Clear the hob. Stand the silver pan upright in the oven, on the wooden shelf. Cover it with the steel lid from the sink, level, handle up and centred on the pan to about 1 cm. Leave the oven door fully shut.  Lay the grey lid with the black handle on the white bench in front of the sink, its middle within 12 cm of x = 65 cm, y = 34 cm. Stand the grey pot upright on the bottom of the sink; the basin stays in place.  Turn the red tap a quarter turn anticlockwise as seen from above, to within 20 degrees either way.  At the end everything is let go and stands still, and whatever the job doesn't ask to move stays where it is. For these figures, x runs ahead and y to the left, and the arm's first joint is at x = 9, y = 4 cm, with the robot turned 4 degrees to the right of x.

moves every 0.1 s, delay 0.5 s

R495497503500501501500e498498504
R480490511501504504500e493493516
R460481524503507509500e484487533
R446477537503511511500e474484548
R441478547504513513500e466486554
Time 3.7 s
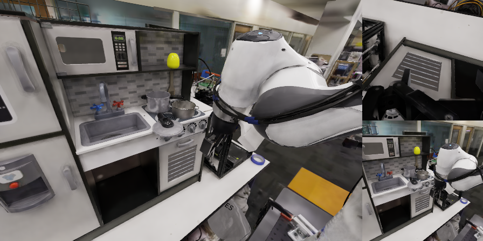C528 R531582350499596529431520431087e627485269

R440481554505515513500e460491553
R443487555506515512500e459497548
R451493551506513510500e460501540
R462496541506510508500e467504529
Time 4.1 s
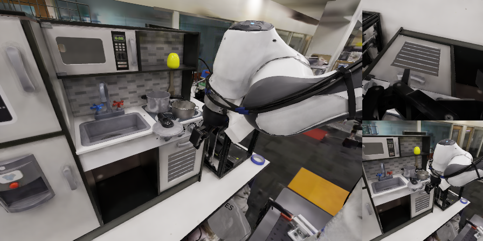C528 R520577357492594532424515437087e623482276

R478498525504506505500e481503516
R492498509502502502500e494501506
R499498501
hold
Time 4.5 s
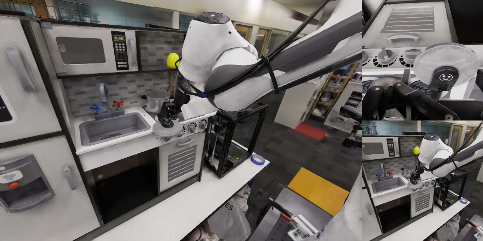C528 R497570378483590541411504455087e609479295

hold
hold
hold
hold
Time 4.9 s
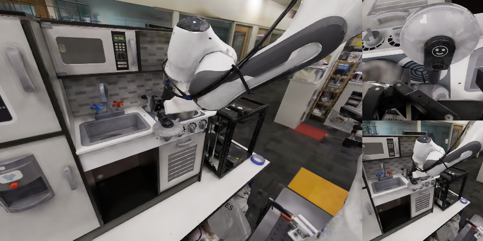C528 R489569387481587546408500461087e601480302

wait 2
R498509505500500500490
R496518510500499500490
R493523512500499500489
R493520512
R495513509
R496512508
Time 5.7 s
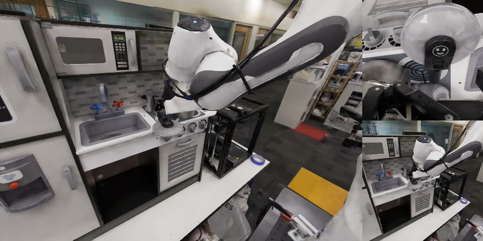C528 R489570387481586546408500462086e600480302

R497508506
R498503503500500500460
R499499501500500500460
R500499500500500500460
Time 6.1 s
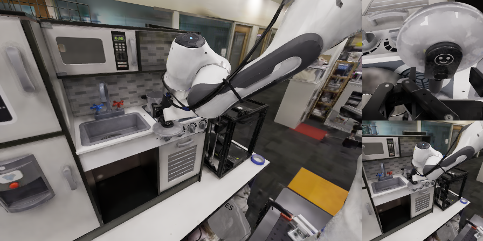C528 R487578391481587546408500461073e596482305

R500500500500500500460
R500500500500500500460
R500500500500500500460
R500500500500500500460
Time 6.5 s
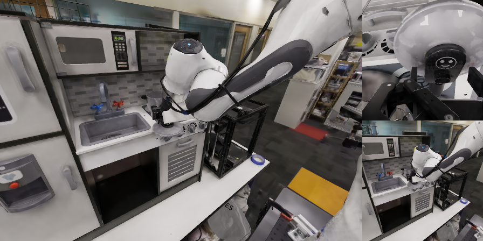C528 R486580392480586546408500461065e594482307

R500500500500500500460
hold
hold
hold
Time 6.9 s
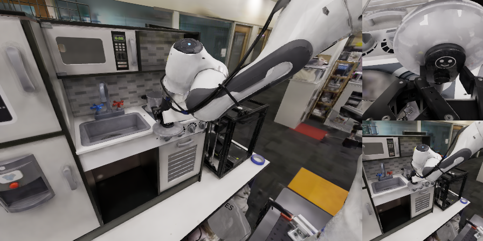C528 R486580392480586546408500461049e594482307

hold
R502490497
R503480493
R503483493
R502494496
R499505500
R498502502
R499499501
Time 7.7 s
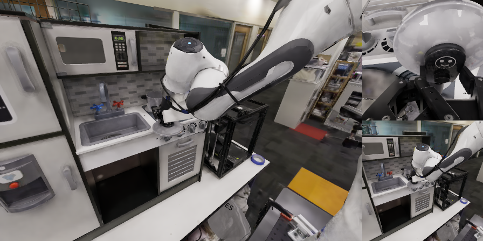C528 R487578392480586547408500461049e594482307

hold
hold
hold
R500496490500492500490
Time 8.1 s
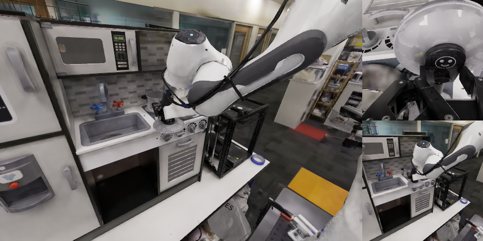C528 R487575390481586546408501461049e597481305

R501492481500484500490
R505489474499480500490
R506489475499480500490
R503492476499481500490
R503495476499481500490
R504498475499481501490
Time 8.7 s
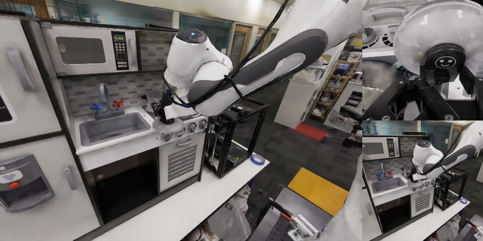C528 R486574388477586545411501454049e598481304

R504500475499481501490
R504505475500480501490
R503507476500480500490
R502512477499481500490
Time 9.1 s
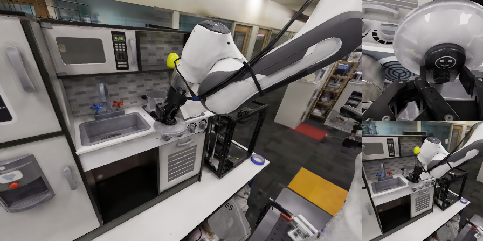C528 R488570378466587536428501430049e607479299

R501516477499481500490
R497524479499482501490
R496530482500483501490
R495524489500488501490
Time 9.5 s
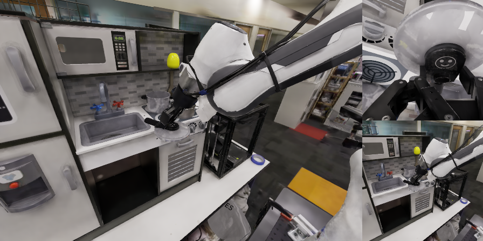C528 R489571368457587525451501413049e613479298

R493525492500491501490
R492528491500490500490
R492535491500489500490
R490535493500490500490
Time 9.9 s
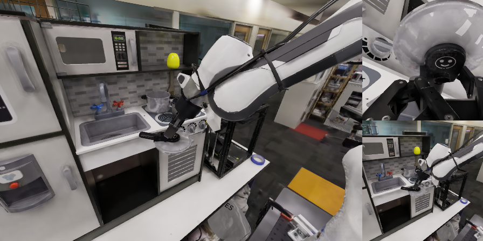C528 R489579359452587512477500403049e615479301

R490532493499490501490
R491531493499490501490
R491533493500490501490
R490533492500489501490
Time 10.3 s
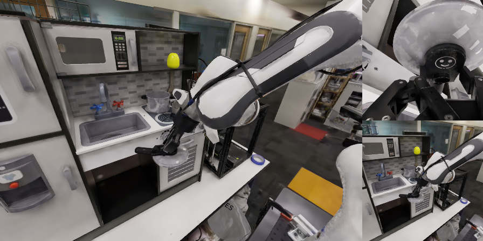C528 R487590355451587504493500400049e607480304

R490533491500490500490
R490533492499490500490
R491533493500490500490
R492533493499491501490
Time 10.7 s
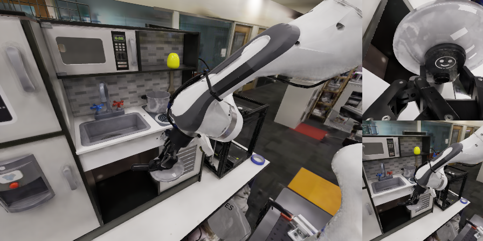C528 R484604352451587496507500400049e592482302

R492534494500492501490
R491534493499492501490
R492534494500492500490
R492534495499493500490
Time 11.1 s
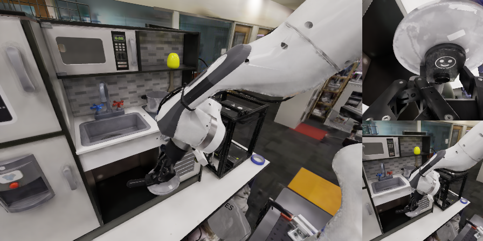C528 R480618348452587489523500403049e578487299

R493534495500494500490
R493534496499495501490
R493535496500496501490
R493535497500496501490
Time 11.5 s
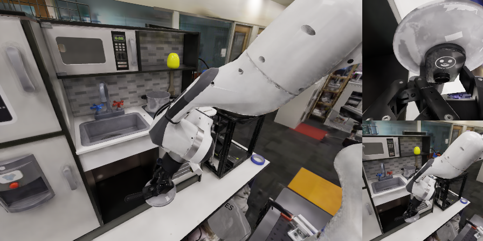C528 R478632345453587483535500406049e566494299

R494535497500497500490
R494535498
R494535499499499500490
R495535499
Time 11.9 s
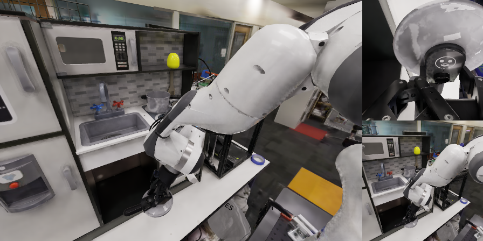C528 R475646343455587479543500410049e555503300

R495536499
R495536499
R495535499
R495535500
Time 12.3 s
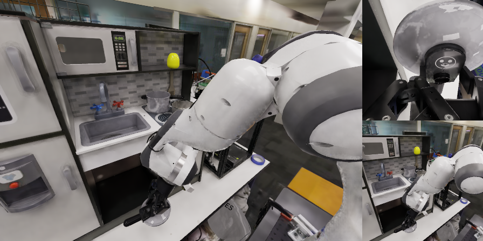C528 R473661342456587477546500411049e547513302

R495535501
R495535500
R495536500
R495536499
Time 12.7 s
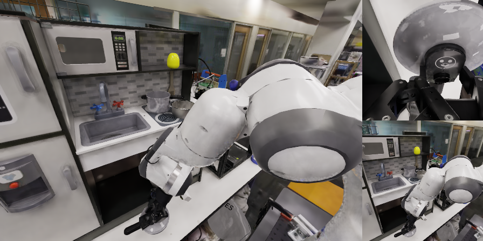C528 R472675342456587477547500412049e540524305

R495535500
R496534500
R496532501
R497526500
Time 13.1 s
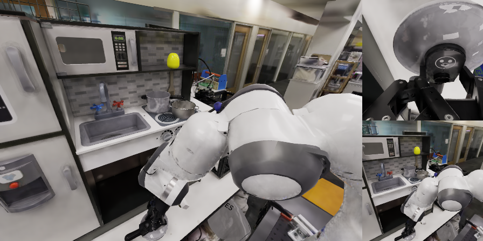C528 R471690342456587477547500412049e536537307

R498520500
R499509500500500501530
R499502500500500501530
R501502499500500500530
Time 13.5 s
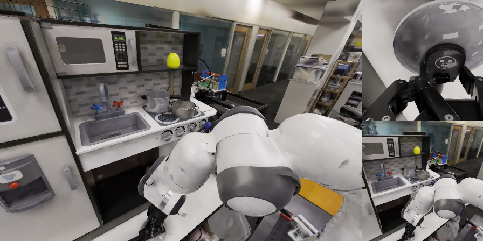C528 R469704342456587477547500412049e533549308

R500501499499500500521
R500501499499500500512
hold
hold
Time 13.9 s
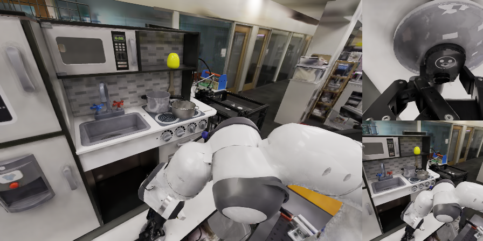C528 R469710342456587477547500412053e533556309

hold
hold
hold
hold
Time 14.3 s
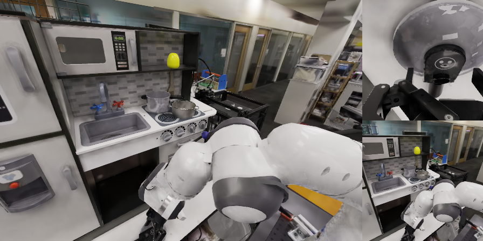C528 R469710342456587476547500412079e533556310

hold
hold
R500481500
R500461500
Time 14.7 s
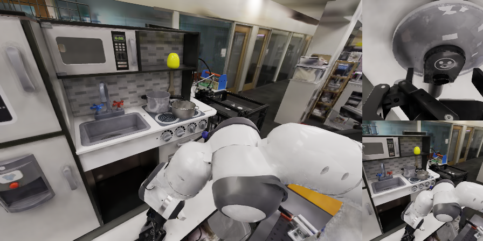C528 R469711342456586476547500412079e533554310

R500442500500501500478
R502439499500500499478
R504467497500500499482
R503491498500500499492
R503507499
R501504500
R498497500
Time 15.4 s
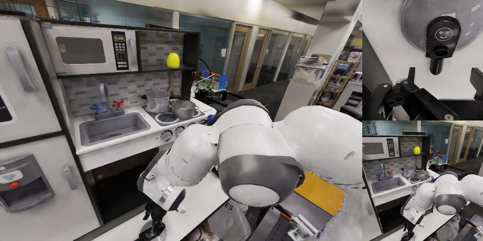C528 R468694342455586476547500412070e534543309

R499498500
hold
hold
hold
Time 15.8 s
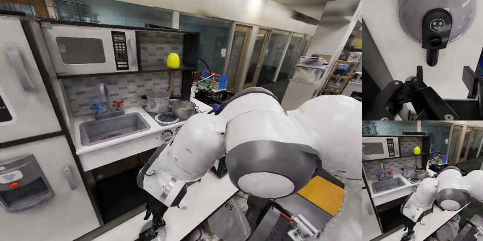C528 R469690342457587476547499412057e536537308

hold
R502498501498503501500e501497503
R508491505491512502500e506490512
R514480509481525504500e513479524
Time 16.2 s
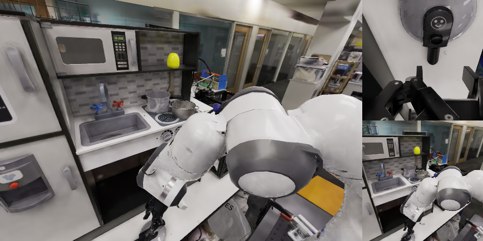C528 R469689342456587476547500412057e536536308

R519466516473535507500e522468537
R520453522468542510500e531461543
R521443528464547514500e539457542
R522433537463550518500e547456538
R528426547463550521500e553456533
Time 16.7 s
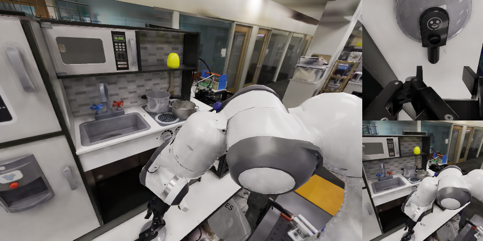C528 R470688342452584475534492406057e538534311

R535422555466548524500e557457525
R543423559470546526500e557460515
R552430555475542526500e553465506
R556439548481535524500e547471499
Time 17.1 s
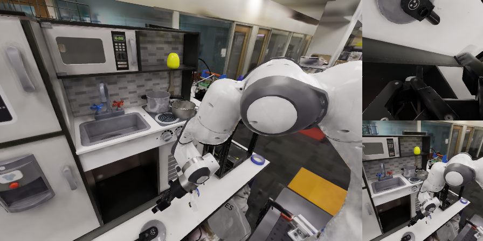C528 R478668354424562480478447418057e550519326

R553450539486528521500e539477495
R542463528491521516500e528483494
R524479514495512509500e516491495
R507492503498504504500e506496498
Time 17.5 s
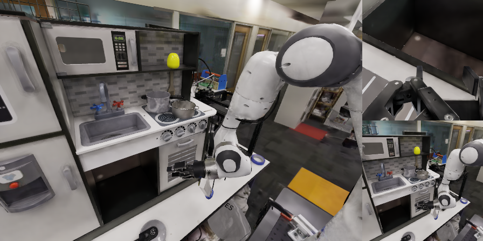C528 R494637379407530520466409478057e572503335

R499497500
hold
hold
hold
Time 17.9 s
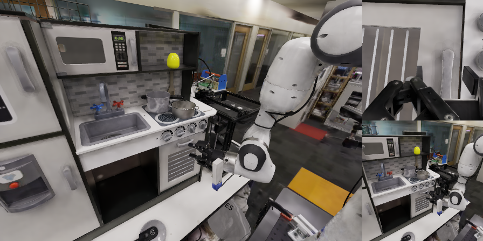C528 R514618394415512551489401504057e586494334

R494500508500500500485
R489501515500500500485
R487502519500500500482
R488502516499499500491
R491501513499500500493
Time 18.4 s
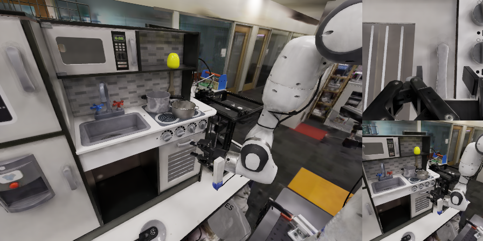C528 R515617395416511553491401506057e587494334

R491500512
R495500507500500500465
R498501502500499500465e503502504
R500500499500500500468e504500503
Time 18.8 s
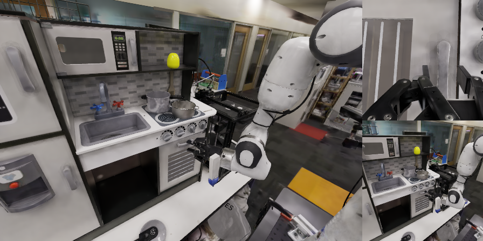C528 R511617400416510553491401505039e586495336

R500500500500500500478
R500501500500500499484
R500501500500500499484
R500501500500500499484
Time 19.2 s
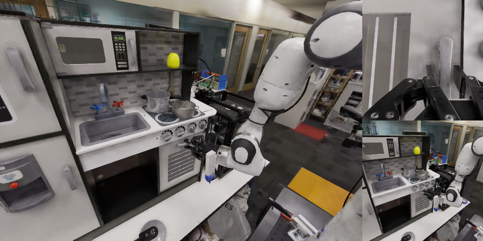C528 R509617404416511553491401506027e585496337

hold
hold
hold
hold
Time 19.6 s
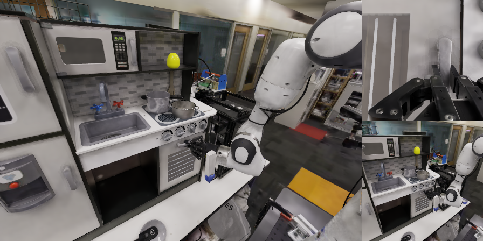C528 R509617404416510553492401506017e586496338

R510501492501496500490
R519501483501491500490
R527501478500489500490
R529501480499490500490
R529501484499490500490
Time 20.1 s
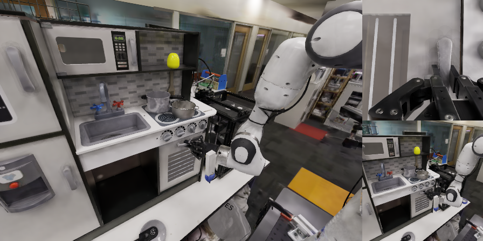C528 R509617404416511553491401506017e587496337

R530501486499490501490
R532500489499490501490
R533500492499490500490
R532500495499490500490
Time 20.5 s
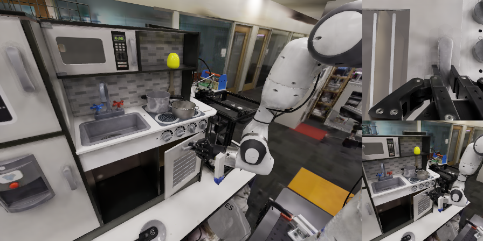C528 R515617398410511543490401504017e590495338

R532500498499491501490
R532500501498490501490
R531500503498490501490
R529500506499491501490
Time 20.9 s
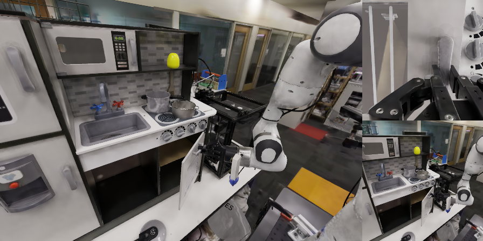C528 R527617393405511529489401502016e595495340

R523500506498493501490
R519500506497494502490
R511500504497497501490
R510500504497498501490
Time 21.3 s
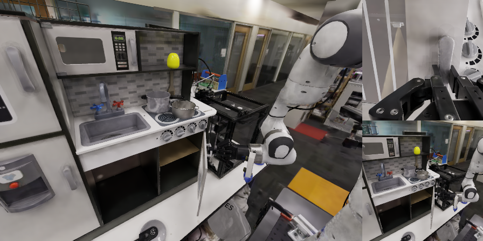C528 R539617392402511516488401500016e601496343

R509500504498497501490
R510500505498497501490
R510499505497498501490
R509499505497498501490
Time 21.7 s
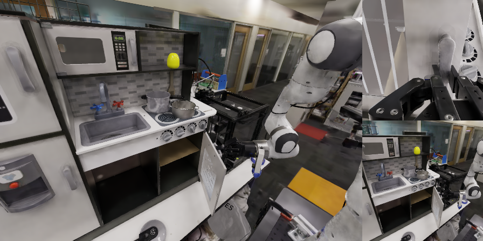C528 R547617393401511506489401499016e604498346

R508499504497498501490
R509499504497498501490
R507499504497499501490
R505499503497500501524
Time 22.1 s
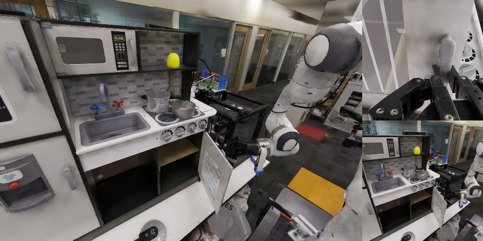C528 R550617395401511502489401498016e605500348

R503499501497501501524
R502499501497501501523
R499497498498499501514
R498497497498499502505
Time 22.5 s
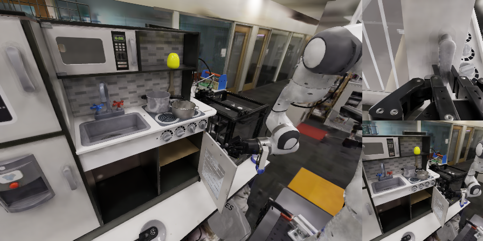C528 R553617396401511498489401497016e605501350

R499498498
hold
hold
hold
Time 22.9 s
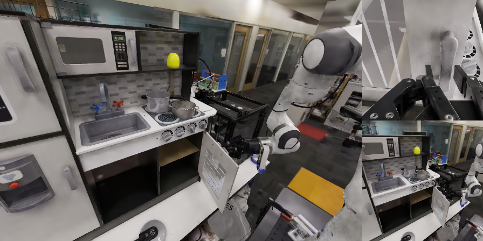C528 R554618397401512499488401499037e606501350

hold
hold
hold
hold
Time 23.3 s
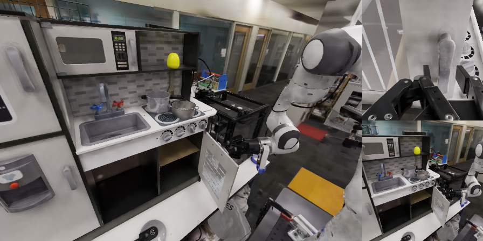C528 R554617396401510498490401500040e606501350

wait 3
R513493504501500498500
R525486508503499496500
R530482510503499496500
R516474504505496492500
R502470498509494488500
R495461497511493484500
R496460494510495485500
R492468489510495485500
R486472486510494485500
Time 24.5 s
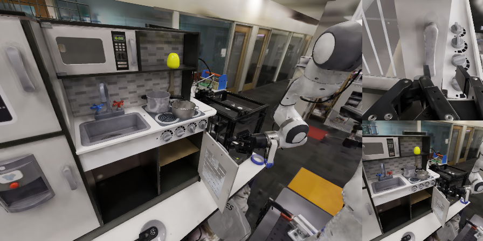C528 R563611399401515497485401496040e609496344

R475473480511494485500
R470475476511495486500
R471482475509496487500
R474485478507496488500
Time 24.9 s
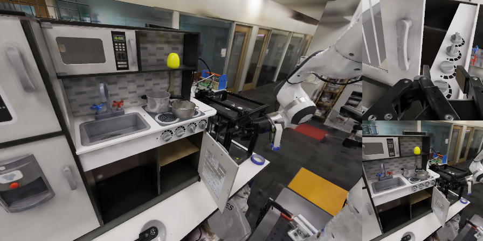C528 R562596398407536492467408479040e612484322

R478487483506496490500
R477488482506496491500
R475486482507497491500
R476486482507497491500
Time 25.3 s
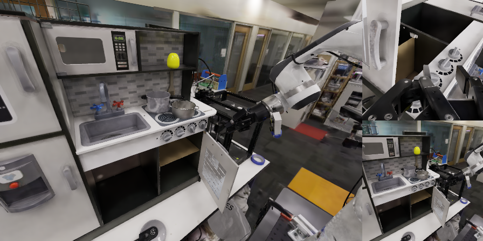C528 R552585390417555492452422461040e618479299

R474487483507497491500
R473489484506497491500
R472489486506497491500
R471489487506497492500
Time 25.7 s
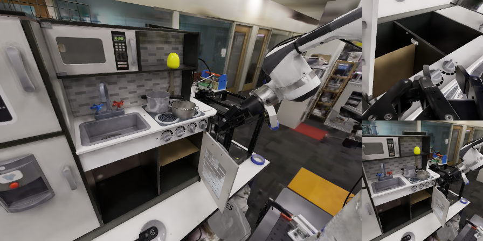C528 R542580382426567493444434451040e621480285

R470490489506497492500
R470492489505497492500
R468493491504498493500
R466494494504498494500
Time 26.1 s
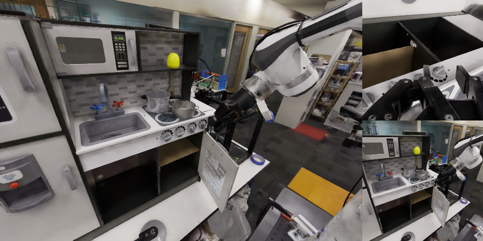C528 R531574375436577497439447441040e621481277

R467496495504498494500
R466497496504498494495
R466497497504498494495
R466498498504498495500
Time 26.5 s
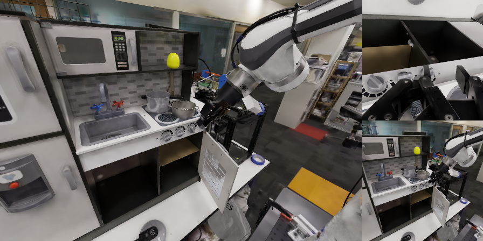C528 R519570370446584501436460434040e619482275

R465499498503498495500
R466499499503498495500
R465498499503499496500
R465498499503499496500
